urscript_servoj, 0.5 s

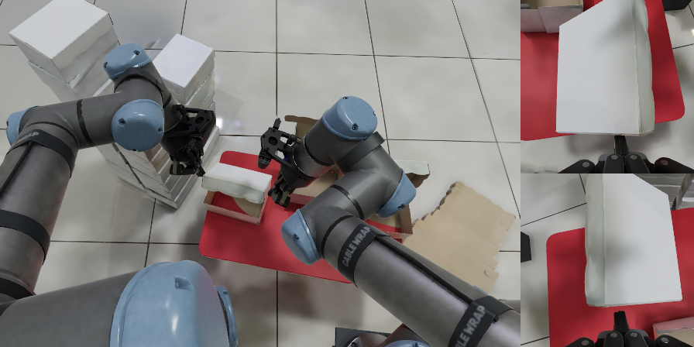R joints -46 -83 -132 -43 107 -33, 338 3 137, -7 35 -94, 98 -17 -14, 1. L joints -70 -84 -123 -80 76 121, 372 178 137, -19 -32 -93, -97 18 14, 0. Camera 25 16 886, 43 3 -90, 11 -99 2
servoj([-0.8020, -1.4522, -2.3039, -0.7562, 1.8737, -0.5759]) # right
rq_move(253) # right
servoj([-1.2189, -1.4670, -2.1428, -1.4029, 1.3328, 2.1087]) # left
rq_move(255) # left

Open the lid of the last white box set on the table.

servoj([-0.1817, -1.2088, -2.7091, -0.3706, 0.9718, -0.2510]) # right
rq_move(254) # right
servoj([-0.7957, -0.9630, -2.6895, -0.9976, 0.8533, 2.6163]) # left
